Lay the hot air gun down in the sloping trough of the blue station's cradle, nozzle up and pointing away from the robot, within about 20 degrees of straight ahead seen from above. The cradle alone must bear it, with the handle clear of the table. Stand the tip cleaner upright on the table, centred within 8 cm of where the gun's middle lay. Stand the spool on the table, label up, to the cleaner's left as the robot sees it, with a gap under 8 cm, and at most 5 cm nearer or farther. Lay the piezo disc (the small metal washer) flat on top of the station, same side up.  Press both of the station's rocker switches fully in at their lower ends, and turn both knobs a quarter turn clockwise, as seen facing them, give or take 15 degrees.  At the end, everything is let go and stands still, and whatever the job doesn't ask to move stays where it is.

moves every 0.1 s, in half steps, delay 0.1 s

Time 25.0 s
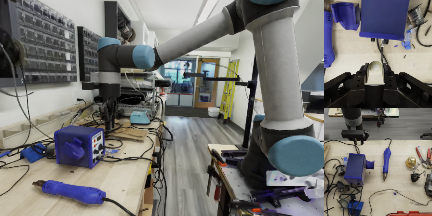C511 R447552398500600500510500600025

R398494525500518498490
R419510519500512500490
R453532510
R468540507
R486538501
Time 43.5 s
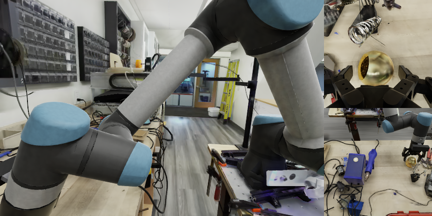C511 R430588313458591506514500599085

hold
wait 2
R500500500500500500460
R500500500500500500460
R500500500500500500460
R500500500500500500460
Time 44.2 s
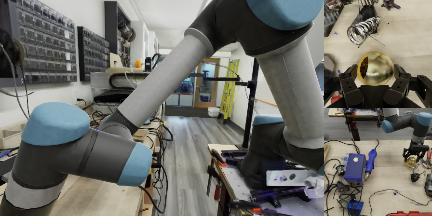C511 R430588313458591506514500599065

R501488514500500500460
R503476530500500500460
R505474560500508500460
R509480580500516500490
R512488609500530500490
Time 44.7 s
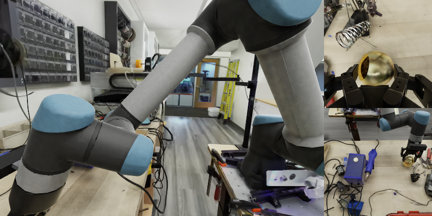C511 R430585319459591507517500599063

R513490623500538500490
R511492628500542500490
R510492620500538500490
R510502591500526500490
R508512570500516502490
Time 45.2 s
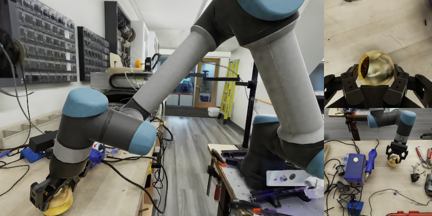C511 R433585346463591518543500590063

R505518538
R502516522
R503510506
R502504502
hold
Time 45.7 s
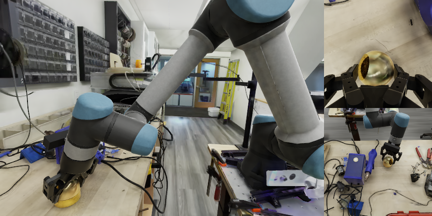C511 R433588353463591520547500588063

hold
hold
R502500500500500498514
R502500500500500498514
R500500500500500500514
R498498500500500502509
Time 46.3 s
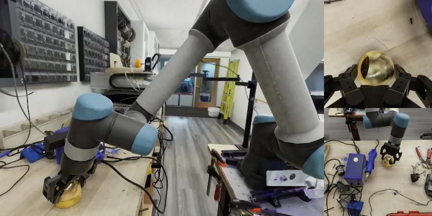C511 R434588353463591520547500588072

R508480497
R517462492
R527426492500496500500
R529402491500492502500
R525380512501482508500
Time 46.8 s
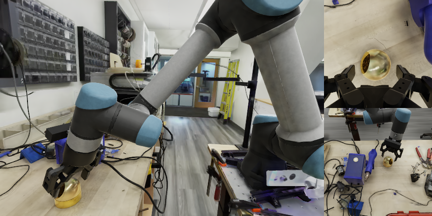C511 R437580352463591519546500589077

R515372529501474514500
R507380556502466518500
R504392566500464520500
R506420598500462520500
R506436620500460520500
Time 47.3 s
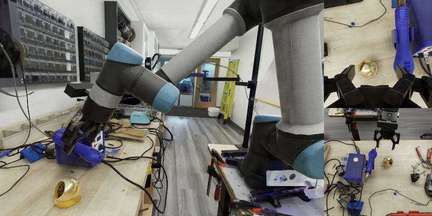C511 R439554362449586510525504597077

R509464646502462520500
R509478654502462520500
R512492658502464520500
R512492656500464518500
R514494655500464518500
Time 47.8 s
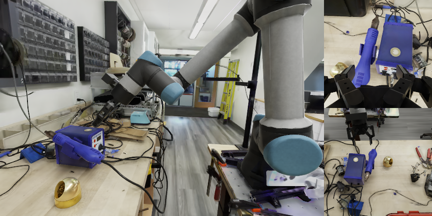C511 R441548394436577493495505600077

R514494657502464518500
R511502652502466518500
R508508644502468518500
R502530614499474514500
R496548593501478510500
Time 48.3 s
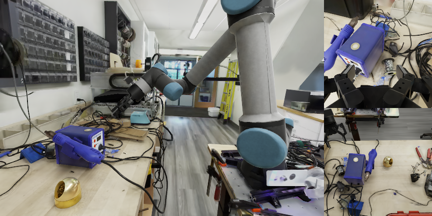C511 R444548428431568475468502595077

R485582558501486506500
R479602540500490504500
R477616514
R476614504
R482588498
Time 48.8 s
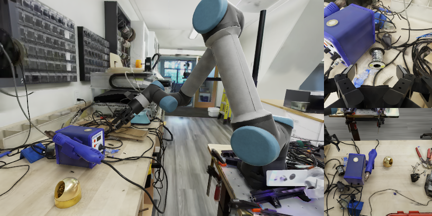C511 R441568439431565468459501591077

R486564497
R494528499
R496512498
hold
hold
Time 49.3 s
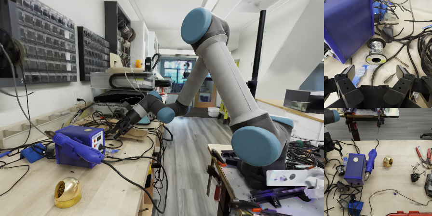C511 R438578438431565468459501591077

R486512495500500502491
R473526488500500502491
R458538482500500500492
R456542480
R460536483
R471530486
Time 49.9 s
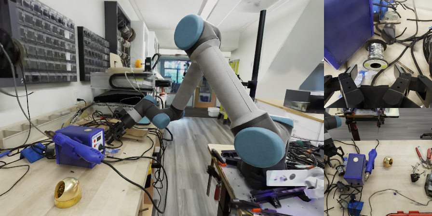C511 R431585435430564468459501591068

R483514493
R494508497
hold
hold
hold
R500502500500500500460
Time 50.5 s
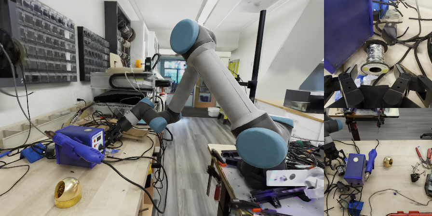C511 R429587434430564468459501591068

R500502500500500500460
R500500500500500500460
R500500500500500500460
R503480506502498500460
R503460510504498502460
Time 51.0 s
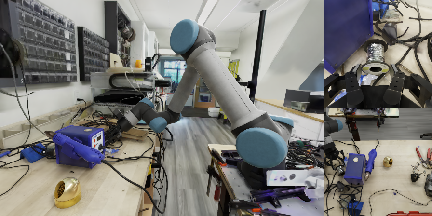C511 R429587434430565468459501591052

R509420511514490505490
R513394509523484508490
R519366506533476511490
R520356502537474511490
R519368482543470512490
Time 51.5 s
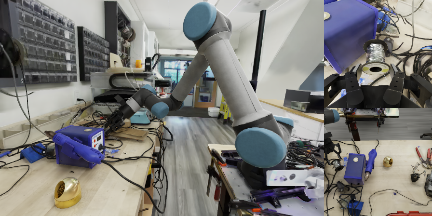C511 R431568436431566470449485585052

R515386465545468512490
R506418429551462514490
R502434407557456513490
R497460372565450512490
R493472354569446514490
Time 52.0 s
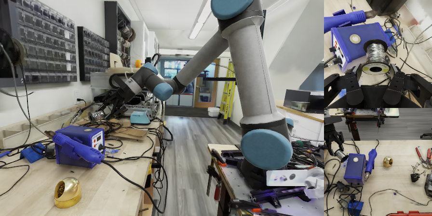C511 R433547422432570477431452554052

R492486338571444512490
R492488338573442512490
R492494340573440510490
R492498340573438510490
R492506342575436506490
